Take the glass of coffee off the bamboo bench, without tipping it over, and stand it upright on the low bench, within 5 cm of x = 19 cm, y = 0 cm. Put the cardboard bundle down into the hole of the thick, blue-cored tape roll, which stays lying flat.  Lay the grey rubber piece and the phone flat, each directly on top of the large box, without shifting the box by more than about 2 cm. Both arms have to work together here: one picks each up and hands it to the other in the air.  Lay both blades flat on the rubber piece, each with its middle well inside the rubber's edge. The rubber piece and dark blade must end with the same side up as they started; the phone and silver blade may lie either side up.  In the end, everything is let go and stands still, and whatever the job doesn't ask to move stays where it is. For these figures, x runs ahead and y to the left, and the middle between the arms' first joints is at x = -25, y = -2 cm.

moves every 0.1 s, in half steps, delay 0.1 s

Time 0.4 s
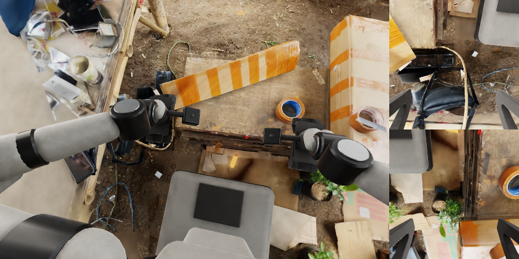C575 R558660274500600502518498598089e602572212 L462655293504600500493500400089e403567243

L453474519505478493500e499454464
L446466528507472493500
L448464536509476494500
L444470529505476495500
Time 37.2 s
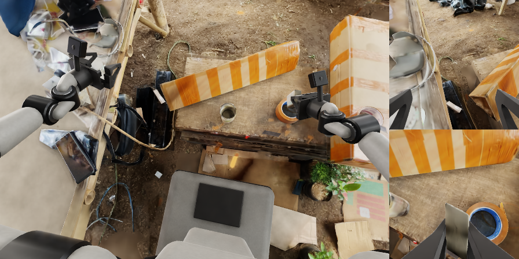C575 R571680321474573563596514524018e600602219 L416644345536549579590503457089e403564240

R548558497499512482490 L459522534486482501500
R536556499499510486490 L461522534488484500500e502524522
R520536500499506492490 L475522521490490500500e499520516
R516528507501504494490 L478526512494494501500
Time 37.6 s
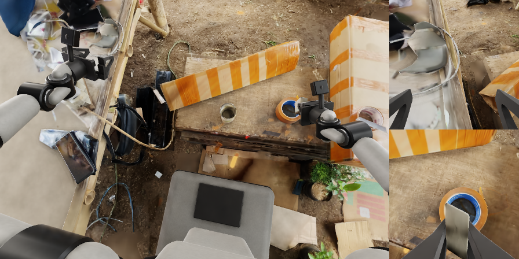C575 R579691319486576563598504517018e598606220 L409645351528555578594500466089e404566244

R512526510 L477528510496496503500
R506524511 L486522515
R503524504 L495514517
R505520505500502498490 L494512513
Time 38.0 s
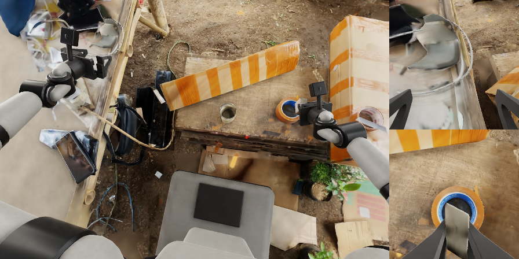C575 R581695320489576564599502516018e597610221 L405649354525557578595501469089e405569246

R507514505 L495512507
R505512505 L497510507
R507512503 L498508509498500498500
R505514503 L498508509
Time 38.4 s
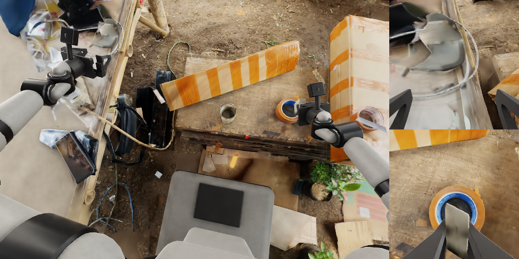C575 R581698321489576564599501515018e595612222 L403651355525557578595501469089e405571248

R503512504e493518497 L498508509
R503510504e495516497 L499508504
R502508498 L500506502
R497506496 L502504502
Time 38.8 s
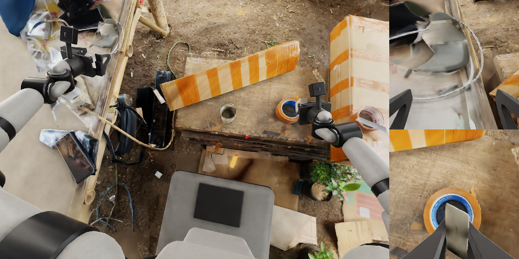C575 R582699322490576565599500514018e595614222 L402652357525558578595500469089e406572249

R499506496
R499506496
R499506496
R499504496
hold
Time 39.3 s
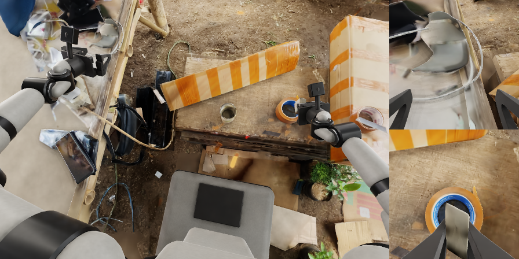C575 R582699322490576564599501515018e594614222 L402652357525558578595500469089e406573250

hold
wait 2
R499508506 L497506517497502496500
R499514514 L494512534497502492500
R498522521 L494518546496502491500
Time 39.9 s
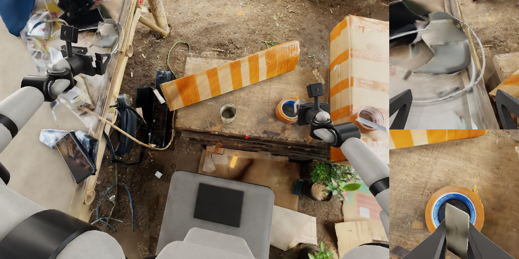C575 R582701322490576564599500515018e594615222 L401653359527558577595498469089e407574252

R496522525 L499528547496504489500
R498526521 L504528546496502491500
R497526517 L512524541497502494500
R498526511 L521518539
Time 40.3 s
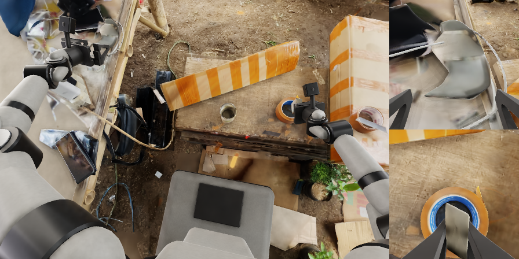C575 R581707325490577563599500515018e590619226 L399656369531558576594492468089e413582260

R499526506 L521512537
R499526506 L524510522
R501524506 L526508507
R499514508 L514504501
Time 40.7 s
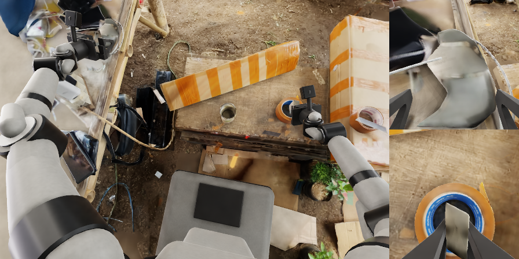C575 R581713325490577563599500515018e587622228 L402657374532558575594491467089e419586266

R499508508 L514504497
R501506508 L517504495
R503506506 L517504495
R503506504502502498490 L511506496500500502500
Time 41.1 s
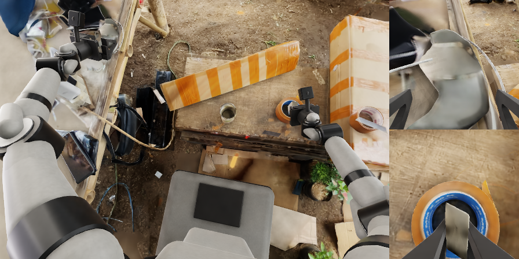C575 R581716325490577563599501515018e585624229 L404658374531558575594492467089e418586265

R501506506 L508508497501500506500
R501504508 L506508497501500506500
R505504507 L504510497501500508500
R505504507 L504512499504500511500
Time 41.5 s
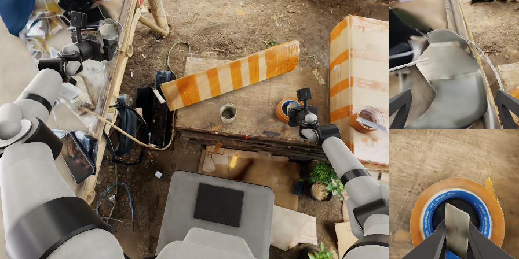C575 R581718325491578562599500515018e583625229 L405658374529558576594495467089e418586265

R503504506 L504512497504500509500
R501500504 L502510498
R501496506 L501510496
R503496506 L501508496
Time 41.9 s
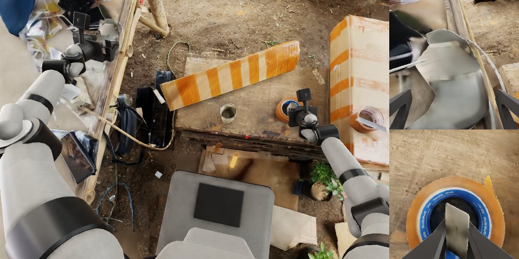C575 R581719325491577563599499515018e583625230 L405659374527558577595500468089e418586264

R503496506 L503508495
R503496506 L501508496
R501498504 L501508496
L501508496
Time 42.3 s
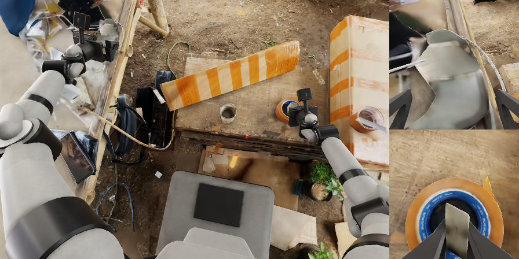C575 R581718326491577563599499515018e583625230 L405659374527557577595500467089e418586264

L501506496
L499506496
L502506498
L500506498
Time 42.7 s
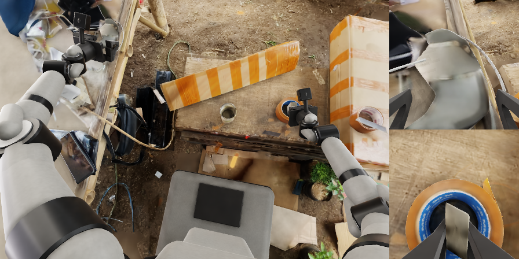C575 R581718326491577563599500514018e583625230 L405659374526557578595501467089e418586264

L500506498
L502504498
L502504498
L500504498
L500506498
L500504498
L502504500
R502500500500500500527 L504504499498500500460
R502500500500500500527 L504504499498500500460
R500500500500500500524 L502504498498502500460
R500500500500500500505 L502504498498502500460
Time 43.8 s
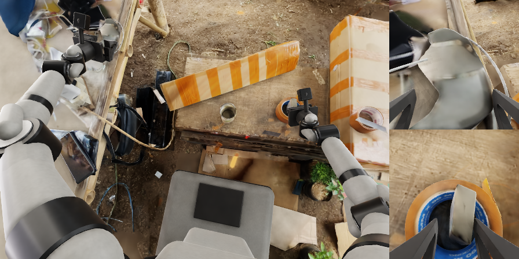C575 R581718326491577564599500514041e583625230 L404659374526557578595501468080e418586264

L504504499498502500460
L506504499
L506504499
L506504499
L506504499
R501478494 L506504499
R502460487 L506504499
R506464487 L506504499
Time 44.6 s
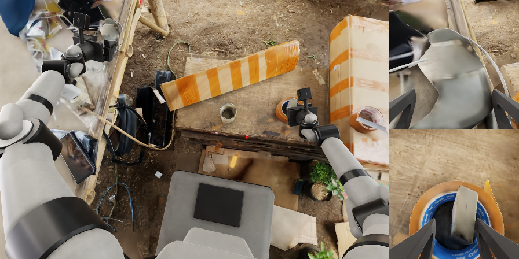C575 R580716326490576564599500515043e584625229 L404659374526558578595501468080e418586264

R516474485 L506504499
R510476486 L506504499
R504474489 L506504499
R507478493 L506504499
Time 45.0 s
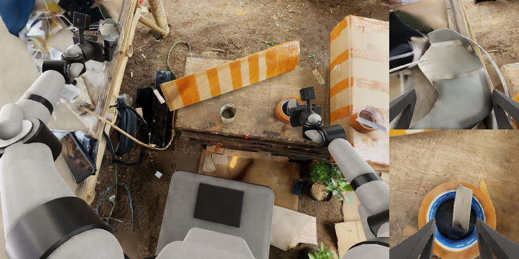C575 R581710324490576564599500515043e588621225 L404659374526558578595501468080e418586264

R506484491 L506504499
R502488489 L506504499
R502488491 L506504499
R505488493 L506504499
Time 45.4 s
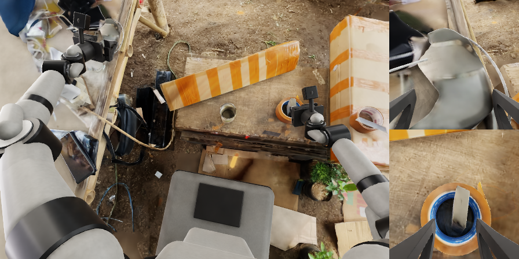C575 R581707323491576564599500515043e590619224 L404659374526558578595501468080e418586264

R505488493 L506504499
R502490491 L508504499
R501494494 L506504499
R501496494 L506504499
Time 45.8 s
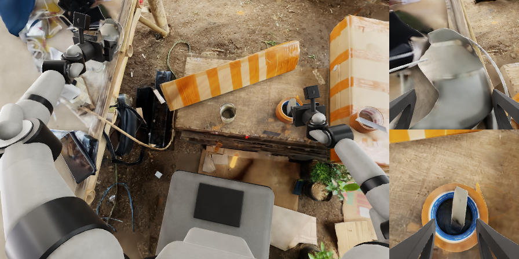C575 R581705323491576564599500515043e592618223 L404659374526558578595501468080e418586264

R501498496 L506504499
R501498496 L506504499
R503500495 L506504499
R503500495 L506504499
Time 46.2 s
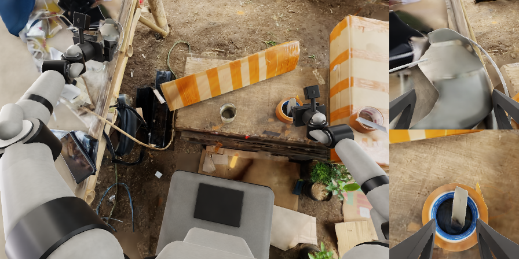C575 R581705322491576564599500515043e592618223 L404659374526558578595501468080e418586264

L506504499
L506504499
L506504499
L506504499
L506504499
L508504499
L508504499
L506504499
L502504498
L504504499
R501476494500500500540 L502494491
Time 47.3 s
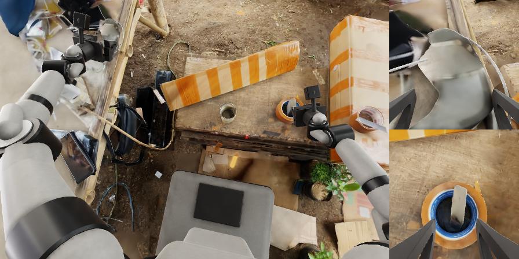C575 R582705322491577564599500514043e593617223 L404659374526558578595501468080e418586264

R501452486500500500540 L503482485
R507432482497488494534 L500476480
R500500500500500500514 L500500500
R500500500500500500505 L500500500
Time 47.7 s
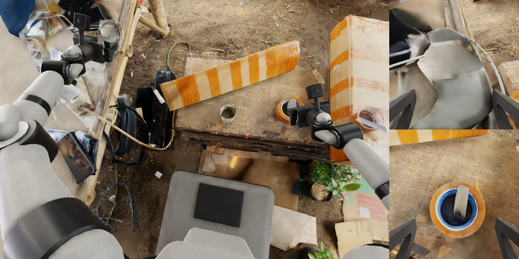C575 R582697320490577563599499517086e596612221 L405659373527558577594500467080e417585263

R484508493
R491494494
R509492506
R507498503
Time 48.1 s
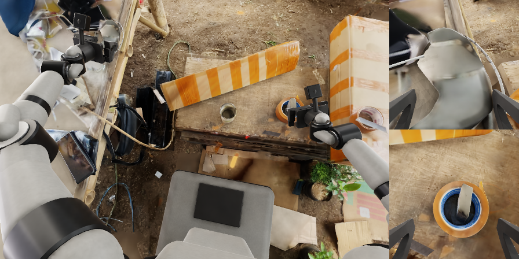C575 R580698319489578562598500518089e596612221 L405659373527558577594500467080e417585263

R504500501
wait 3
L498492498
L497486496
L497482496
L494478499
